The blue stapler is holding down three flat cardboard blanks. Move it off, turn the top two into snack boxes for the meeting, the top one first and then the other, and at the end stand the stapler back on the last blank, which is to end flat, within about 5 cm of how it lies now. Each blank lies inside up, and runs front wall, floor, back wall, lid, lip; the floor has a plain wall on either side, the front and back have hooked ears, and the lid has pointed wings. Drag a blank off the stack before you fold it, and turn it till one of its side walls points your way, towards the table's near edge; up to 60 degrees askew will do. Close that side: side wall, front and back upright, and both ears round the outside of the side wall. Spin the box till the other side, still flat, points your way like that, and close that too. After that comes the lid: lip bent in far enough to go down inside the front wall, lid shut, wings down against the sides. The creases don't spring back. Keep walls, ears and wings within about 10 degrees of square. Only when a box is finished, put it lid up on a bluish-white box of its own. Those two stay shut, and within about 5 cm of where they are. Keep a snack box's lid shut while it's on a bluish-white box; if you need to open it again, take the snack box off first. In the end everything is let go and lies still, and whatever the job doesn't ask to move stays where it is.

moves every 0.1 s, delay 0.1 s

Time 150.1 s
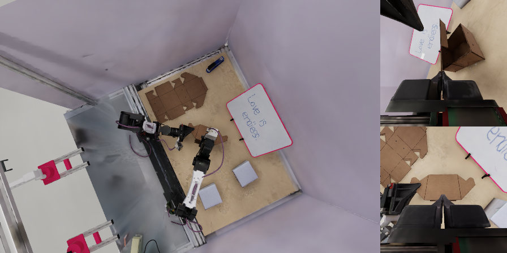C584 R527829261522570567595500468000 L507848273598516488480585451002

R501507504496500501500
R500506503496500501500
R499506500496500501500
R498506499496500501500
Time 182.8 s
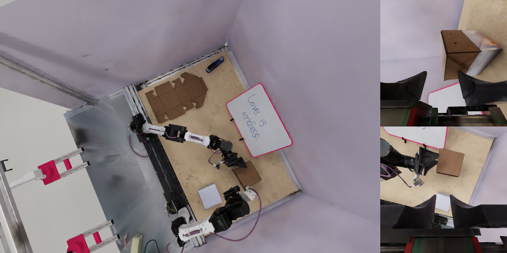C584 R561794188548577542566500425039 L582836216553514417491599511089

L499505499
L499503499
hold
hold
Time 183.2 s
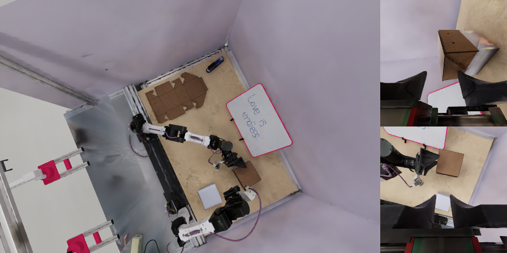C584 R561794188548577542566500425039 L582838216553516417490599513089

L500498499
hold
hold
hold
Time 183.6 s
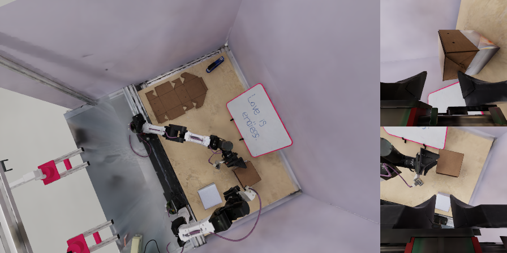C584 R561794188548577542566500425039 L582837216553517417490599514089

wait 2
L488495508501498501500
L478491518503496502500
L471487523504495503500
L468464525505493501500
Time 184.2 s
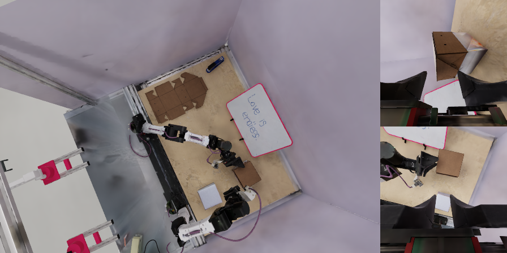C584 R561794188548577542566500425039 L578844217552522417484597516089

L469442526507490497500
L468440528508488497500
L465448528510486501500
L462462526511484505500
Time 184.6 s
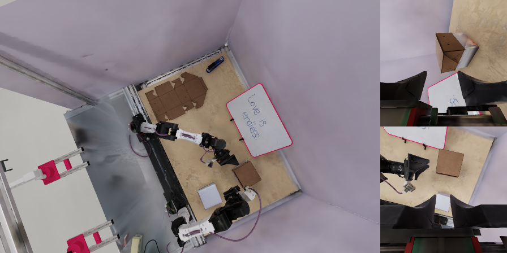C584 R561794188548577542566500425039 L568833222556527422482596520089

L465477522511485508500
L464490523509484511500
L464496524506483512500
L464503528503480515500
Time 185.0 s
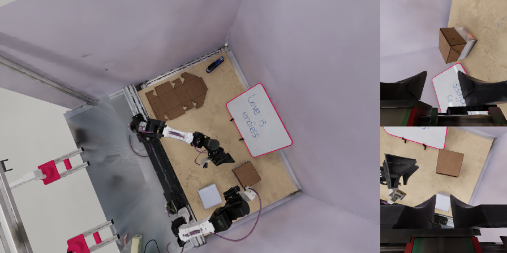C584 R561794188548577542566500425039 L559824227564537432474593526089

L464503530500478516500
L466499530496477516495
L466499531494476517495
L467500529491476517495
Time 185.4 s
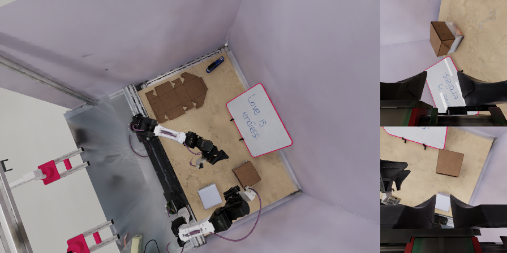C584 R561794188548577542566500425039 L550825232568546443460588524088

L467502529490476518500
L468505528488475519500
L468506528487475519500
L468506527486475519500
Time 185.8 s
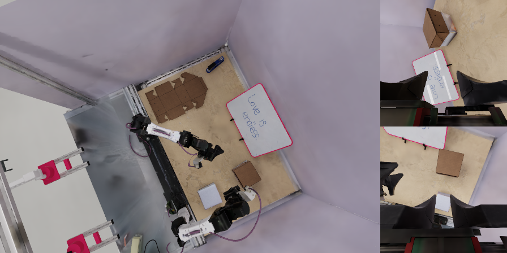C584 R561794188548577542566500425039 L542826239570554454442581506083

L468507526485476518500
L469507526485476518495
L470508525484476518495
L471508525484475517494
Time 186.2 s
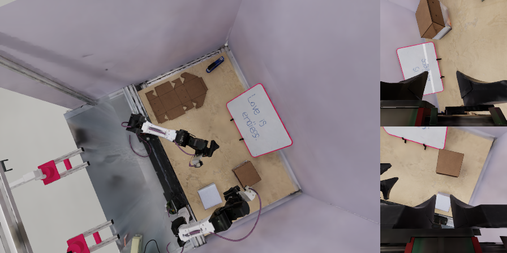C584 R561794188548577542566500425039 L535827243570559459431572487082

L472509527483475517500
L472509530483474517500
L473508531483474516500
L473508529483473516500
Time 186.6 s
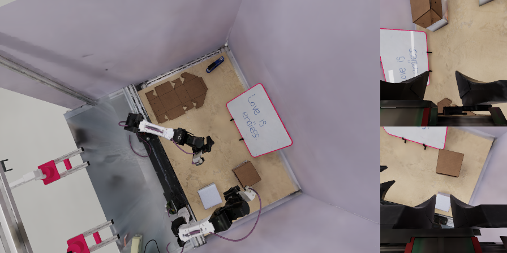C584 R561794188548577542566500425039 L528830248567565464426555461076

L472509527483474515500
L472509527483474515495
L472510527483474515495
L472509527484474514495
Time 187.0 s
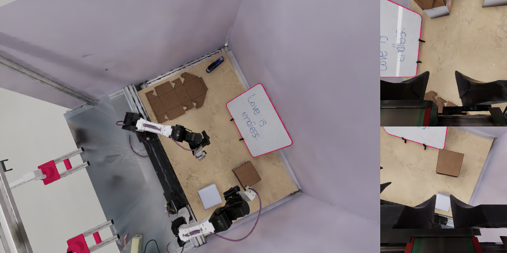C584 R561794188548577542566500425039 L522832254565570469430537439073

L472509524484475514500
L471509522485475513500
L471509522486476513500
L471509521486476512500
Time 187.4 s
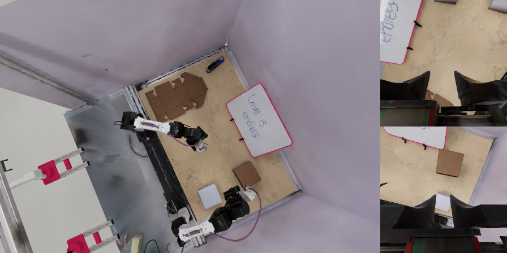C584 R561794188548577542566500425039 L517834259562573473440522423070

L471509521487476512500
L471509520488475512500
L472509519488475512500
L473510520488474512500
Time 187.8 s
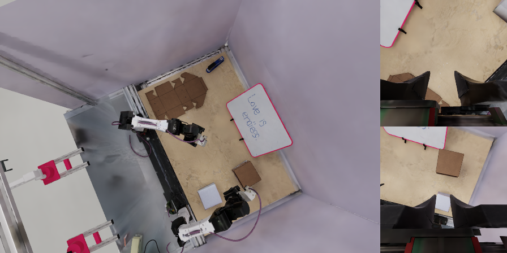C584 R561794188548577542566500425039 L511836264559577477455507411070

L473511521489474512500
L478508517492479509500
R500501500500499500500 L479507515493480508500
R499501501 L481507514494481507500
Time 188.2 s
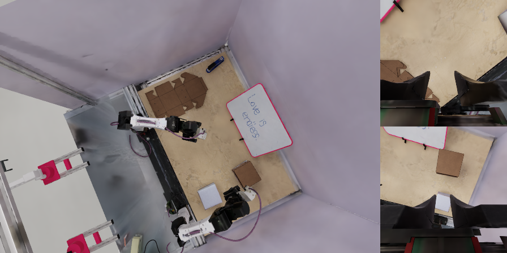C584 R561794188548577542566500425039 L505839267555581480475493403070

R499501501 L481507516494481507500
R499501501 L484506515496484505500
R498502502500497499500 L485505513496485505500
R497503504500496498500 L485505512497486505500
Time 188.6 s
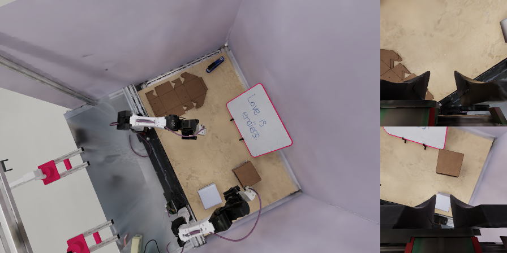C584 R561794188548577542566500425039 L502840269553583483488487402070

R496504506500495498500 L485505513496485505500
R495502508500494497500 L484506514496485505500
R495498509500493495500 L484506513497485505500
R497497507501494495500 L486504511498489504500
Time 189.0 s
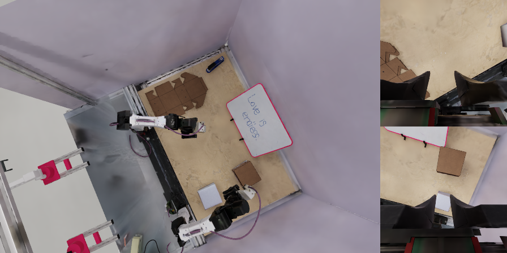C584 R561796188546578542567501426039 L501841271551584484497483401070

R498496504501496496500 L489503509499491502500
R499496503501497496500 L490502509500493501500
R500497503501497497500 L491502508500494501500
R500497503501497497500 L492502508501495501500
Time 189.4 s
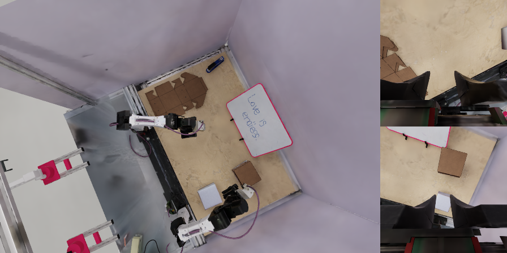C584 R560796189546578543569499428039 L499841271550585485503481402070

R499497502501497497500 L492502508501495501500
R499498502 L493502507501496501500
R499499502 L495501505
R499499502 L498500503
